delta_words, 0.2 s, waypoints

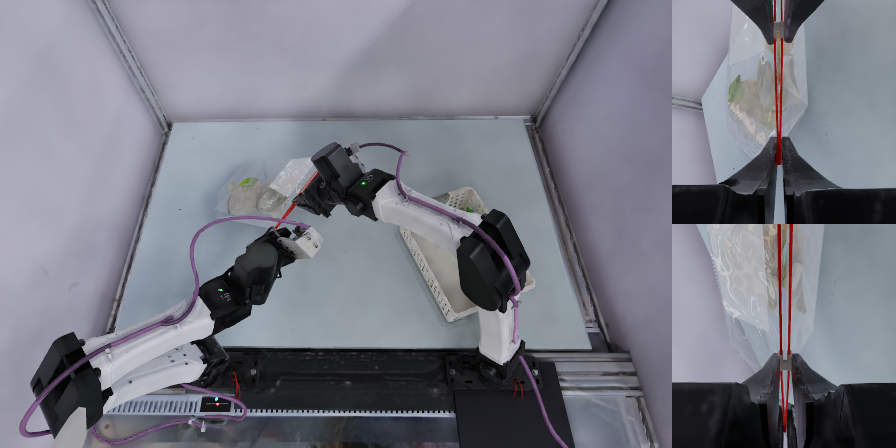R -102 781 520, -51 68 52, 59 72 -36, 9. L -157 787 442, 22 30 93, 59 71 -37, 2. Camera 958, -2 86 50, 100 3 0

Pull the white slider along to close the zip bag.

R right 20 down 3 away 42 tipaway 1 tipright 1 close 9 L left 2 down 5 near 2 ccw 1 close 2
